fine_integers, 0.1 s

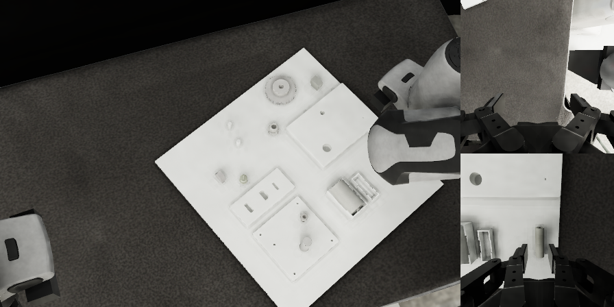R 436 -369 63, 1 -1 -100, 39 -92 1, 28. L 322 256 310, -3 -2 -100, -100 -3 3, 85. Camera 163 41 1033, 34 -11 -93, -30 -95 0
43551,-36914,6288,30734,6163,123,2804,32179,25571,30990,22328,-21570,-100,8491

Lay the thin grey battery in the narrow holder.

43668,-37226,5334,30750,6404,-3,2806,32179,25571,30991,22329,-21570,-99,8488
